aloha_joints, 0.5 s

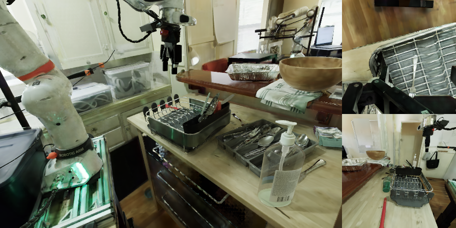R joints 1 -18 -1 -128 -1 101 -2, 414 -8 352, -17 -1 -99, -3 100 -1, 85. Camera 178 -643 496, 30 85 -43, 92 -38 -11
[0.012, -0.312, -0.021, -2.237, -0.024, 1.764, -0.036, 1.00]

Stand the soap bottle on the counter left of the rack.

[-0.085, -0.203, -0.134, -2.096, -0.041, 1.770, -0.050, 1.00]
